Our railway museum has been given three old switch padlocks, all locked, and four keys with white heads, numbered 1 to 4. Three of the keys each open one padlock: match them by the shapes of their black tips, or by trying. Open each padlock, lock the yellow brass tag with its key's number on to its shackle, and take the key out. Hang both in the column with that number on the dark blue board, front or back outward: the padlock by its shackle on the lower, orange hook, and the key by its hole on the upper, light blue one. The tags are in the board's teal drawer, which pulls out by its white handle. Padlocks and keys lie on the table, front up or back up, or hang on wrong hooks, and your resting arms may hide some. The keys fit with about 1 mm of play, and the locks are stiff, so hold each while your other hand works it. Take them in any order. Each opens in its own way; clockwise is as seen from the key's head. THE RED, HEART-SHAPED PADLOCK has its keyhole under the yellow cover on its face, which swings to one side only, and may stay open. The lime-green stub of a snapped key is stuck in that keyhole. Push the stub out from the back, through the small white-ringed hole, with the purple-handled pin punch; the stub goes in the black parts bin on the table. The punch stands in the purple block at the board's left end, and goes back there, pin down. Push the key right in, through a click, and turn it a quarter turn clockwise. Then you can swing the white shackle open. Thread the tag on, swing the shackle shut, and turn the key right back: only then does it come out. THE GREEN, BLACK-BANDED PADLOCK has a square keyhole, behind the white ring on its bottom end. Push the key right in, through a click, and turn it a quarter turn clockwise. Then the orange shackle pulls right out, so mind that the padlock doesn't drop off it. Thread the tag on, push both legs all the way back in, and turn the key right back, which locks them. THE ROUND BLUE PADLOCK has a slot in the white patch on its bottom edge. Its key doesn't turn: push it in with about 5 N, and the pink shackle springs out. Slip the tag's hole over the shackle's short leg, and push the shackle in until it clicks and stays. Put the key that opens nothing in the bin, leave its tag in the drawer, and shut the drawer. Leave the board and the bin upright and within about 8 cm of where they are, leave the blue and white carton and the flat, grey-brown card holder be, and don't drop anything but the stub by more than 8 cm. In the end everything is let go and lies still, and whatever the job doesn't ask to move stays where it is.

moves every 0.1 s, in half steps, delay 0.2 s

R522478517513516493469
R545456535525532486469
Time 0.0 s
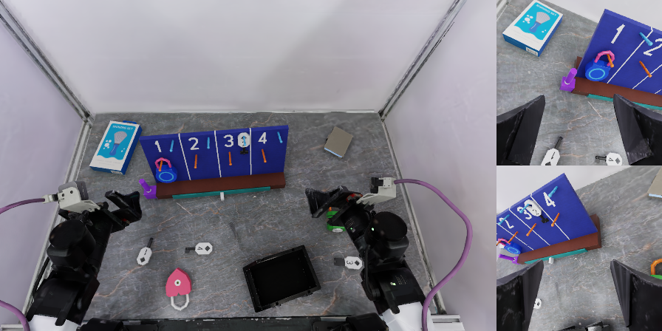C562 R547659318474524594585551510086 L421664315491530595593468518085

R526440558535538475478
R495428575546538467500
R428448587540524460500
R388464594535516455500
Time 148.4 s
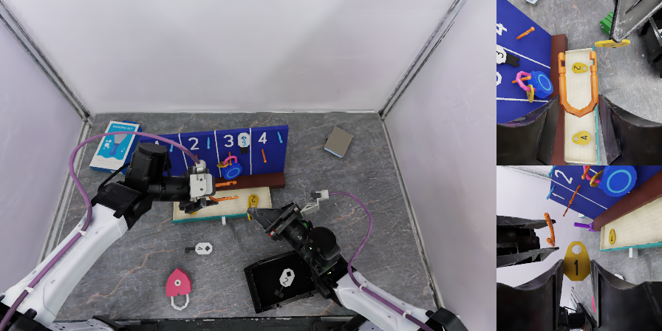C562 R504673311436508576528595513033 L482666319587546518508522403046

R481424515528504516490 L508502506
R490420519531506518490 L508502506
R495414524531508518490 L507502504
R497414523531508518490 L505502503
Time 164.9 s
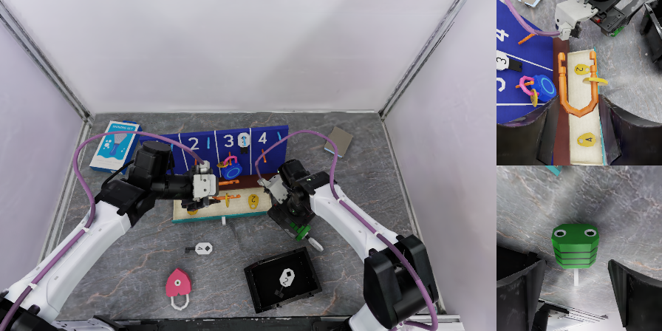C562 R539707310494600507570499572080 L483666320587547517506524403046

R503530493
R503526493
R502526491
R504530491
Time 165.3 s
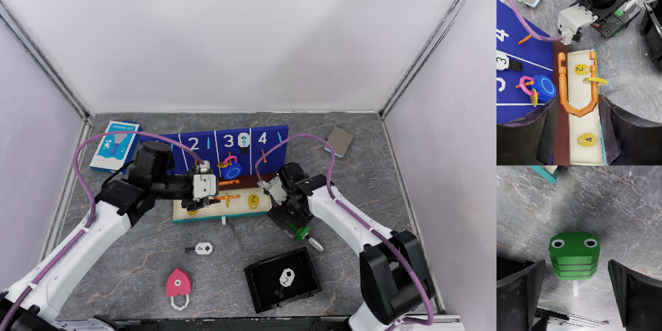C562 R539710310494600508570499572080 L483666320587547517506524403046

R506532488
R506530488
R506522488
R504516489
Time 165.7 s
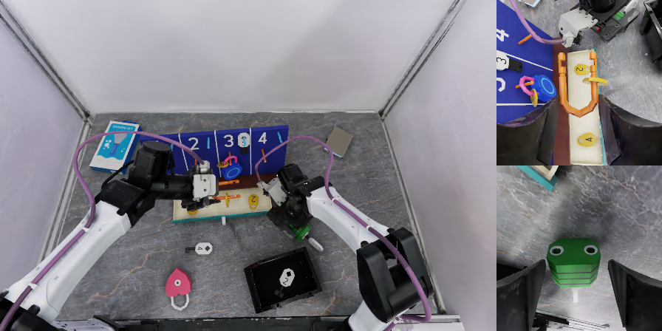C562 R539713310494600508570499571080 L483666320587547517506524403046

R504512489
R505512487
R505512487
R505512487
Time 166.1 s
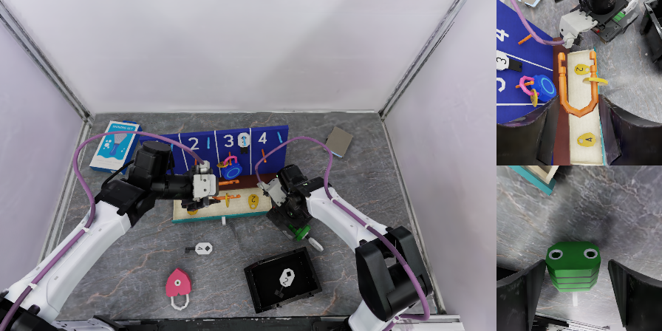C562 R539713311493599508570499571080 L483666320587547517506524403046

R505510487
R503506493
R501502498
hold
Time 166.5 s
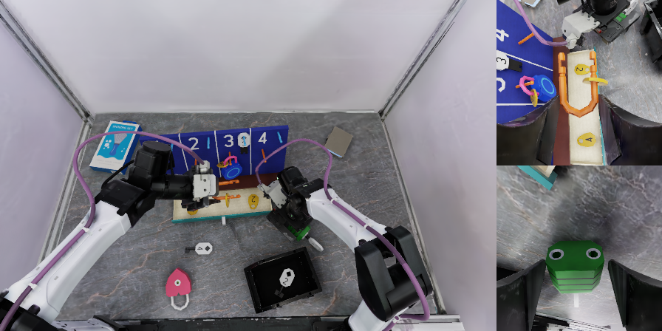C562 R539715309494600507570499571080 L483666320587547517506524403046

hold
R500500500500500500460
R500500498500500500460
R500500500500500500460
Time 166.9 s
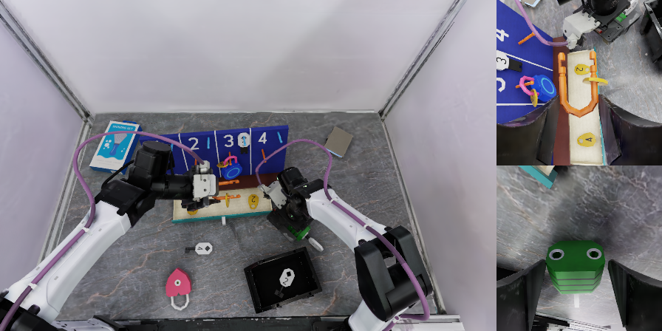C562 R539715309494600507570499571063 L483666320587547517506524403046

R500500500500500500460
R500500500500500500460
R500500500500500500460
hold
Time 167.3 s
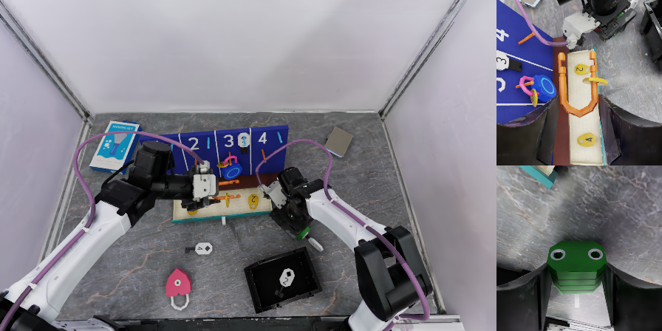C562 R539715309494600507570499571058 L483666320587547517506524403046

hold
R500480500
R500460500
R500440498
R499422502
R496424511505478503490 L499494513491486496490
R495434515507458504490 L498488525484470491490
R470426550526430516490 L497480531469448481490
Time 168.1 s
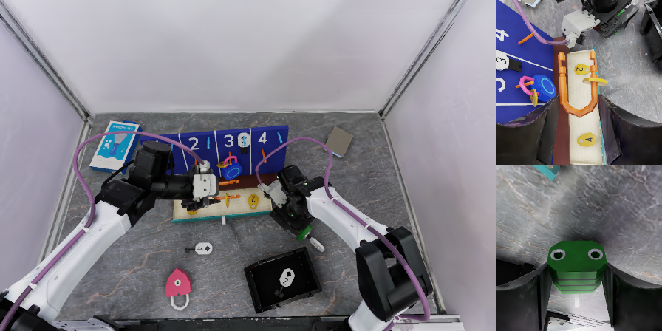C562 R539711309495600505569500572058 L483666320587547517506523403046

R446414584544410529490 L494474536458430471490
R416376608569402542490 L491478516447424459490
R395344623590398553490 L494478501441422450490
R388322610606402558490 L498478490441428440490
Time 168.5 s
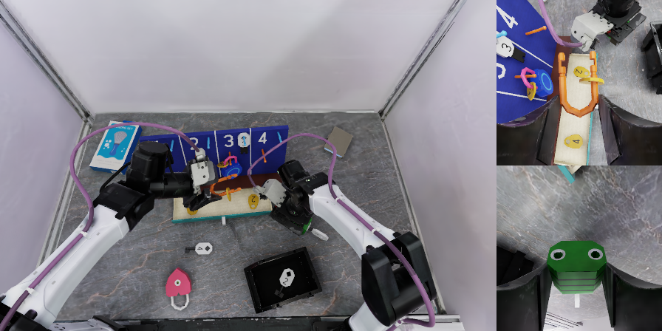C562 R537705315485598511543496590058 L482664321586542530531504405046

R386314592612404558490 L503472485442432433490
R389322563615408553490 L509466484445440429490
R391326544618412551490 L509460484446446424490
R393320527627416551490 L510456481449452420490
